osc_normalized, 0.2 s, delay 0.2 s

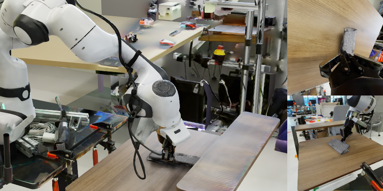R 640 84 41, -11 40 -91, -21 89 41, 9. Camera 1220 -1133 782, -46 81 -35, 87 49 0

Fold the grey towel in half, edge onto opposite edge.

[0.002, 0.000, 0.000, 0.000, 0.000, 0.000, 0.99]
